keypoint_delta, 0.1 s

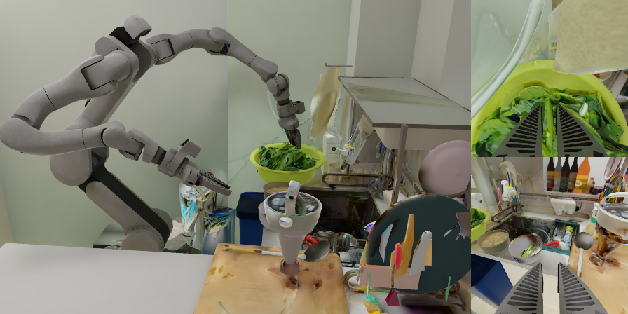R -32 586 1290, 84 53 14, 16 0 -99, 29. L 291 644 1920, 30 93 20, 55 0 -84, 25. Camera 796, 0 34 94, 100 0 0

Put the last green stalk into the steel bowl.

R500500500499500505501500496 L500500500496500506503500495
